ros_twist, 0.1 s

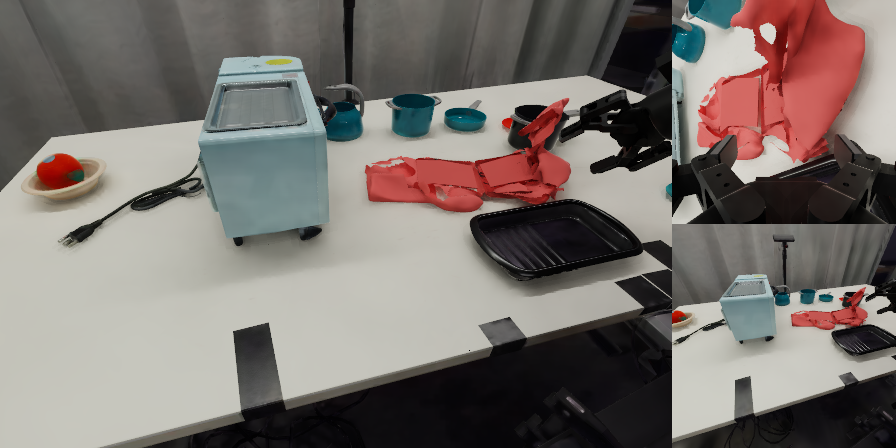R 493 -185 117, 61 30 -73, -41 -67 -62, 85. Camera 150 406 405, 73 -28 -63, -38 -92 -3

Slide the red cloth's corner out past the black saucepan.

twist: {linear: {x: 0.001, y: 0.000, z: 0.004}, angular: {x: 0.01, y: 0.02, z: 0.01}}
gripper: {position: 0.085}
